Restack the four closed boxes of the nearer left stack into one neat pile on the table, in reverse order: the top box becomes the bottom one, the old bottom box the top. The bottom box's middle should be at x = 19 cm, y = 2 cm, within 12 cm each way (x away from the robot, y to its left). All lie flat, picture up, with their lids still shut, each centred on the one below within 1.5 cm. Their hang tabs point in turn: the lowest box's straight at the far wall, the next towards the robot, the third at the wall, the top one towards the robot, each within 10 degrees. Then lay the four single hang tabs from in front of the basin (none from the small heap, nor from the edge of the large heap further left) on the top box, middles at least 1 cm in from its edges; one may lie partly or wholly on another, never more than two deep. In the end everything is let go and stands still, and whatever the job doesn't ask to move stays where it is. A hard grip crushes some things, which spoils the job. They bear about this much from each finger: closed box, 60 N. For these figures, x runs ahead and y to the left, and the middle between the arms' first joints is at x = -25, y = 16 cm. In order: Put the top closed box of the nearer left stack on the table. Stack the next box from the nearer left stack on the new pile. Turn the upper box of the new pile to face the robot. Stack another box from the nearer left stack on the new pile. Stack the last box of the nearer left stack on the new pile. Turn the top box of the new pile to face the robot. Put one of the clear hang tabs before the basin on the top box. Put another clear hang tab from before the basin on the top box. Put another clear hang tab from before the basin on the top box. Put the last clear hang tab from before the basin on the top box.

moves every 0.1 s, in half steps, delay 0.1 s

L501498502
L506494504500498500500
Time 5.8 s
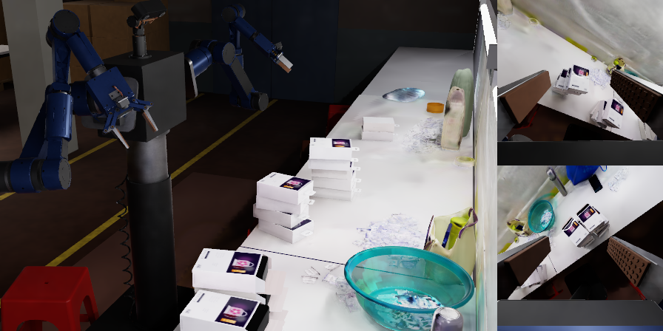C520 R437605584553582479424536446075 L545607822573563474499462407075

L512488510501496502500
L516484513501494504500
L520478514500492504500
L525476510500492506500
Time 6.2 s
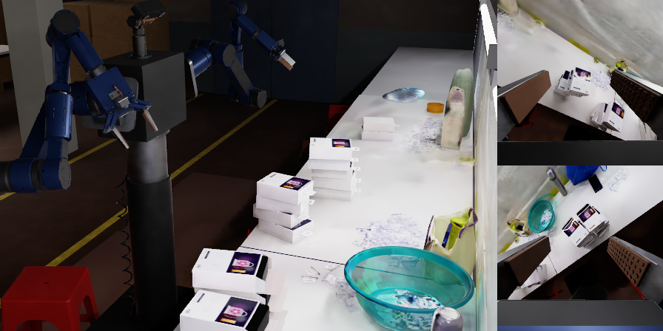C520 R437605584553582479424536446075 L549603824574564477504462408075

L530474502501494508500
L533474490502494510500
L533478475500494513500
L537488456498494518500
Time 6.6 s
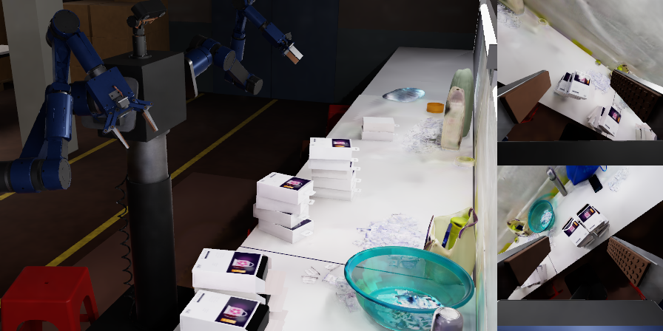C520 R437605584553582479424536446075 L556597822570568481512462408075

L539502439497494520500
L537518420496494525500
L533538405494494530500
L528560392492492535500
